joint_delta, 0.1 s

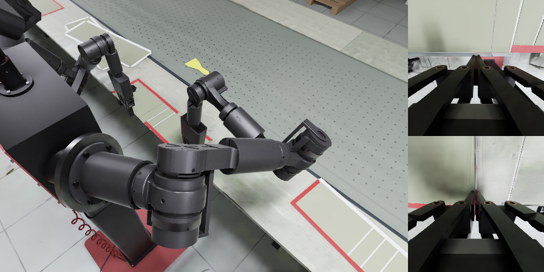R joints -39 59 43 -115 66 97 89, 291 -149 18, 0 9 -100, -1 -100 -9, 2. L joints 54 97 -53 -119 -34 131 -87, 242 205 26, 0 0 -100, -1 -100 0, 0. Camera -74 -587 893, 42 43 -80, 71 -70 0

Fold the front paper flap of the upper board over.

R500499497501500503495498 L489498490511494501507500
